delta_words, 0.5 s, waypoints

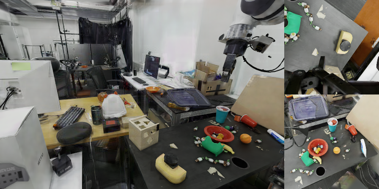R 348 146 561, -19 97 -16, -58 -24 -78, 85. Camera 603, 0 35 94, 100 -1 0

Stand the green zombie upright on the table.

R right 27 down 52 away 35 tipnear 1 cw 4 tipright 2 close 33
